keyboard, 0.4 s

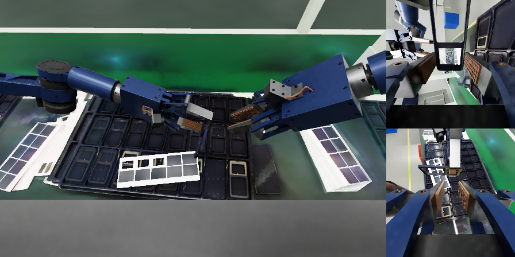R 87 302 211, -64 75 20, 25 -4 97, 25. L 20 338 237, 94 26 -22, -26 96 5, 48. Base. Head 0 57. Camera 533, -1 84 55, 100 1 0

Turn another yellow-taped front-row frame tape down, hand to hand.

R> d17 f13 s6 k2 q1 l9 L> d5 f17 s9 i3 q2 j10 x5
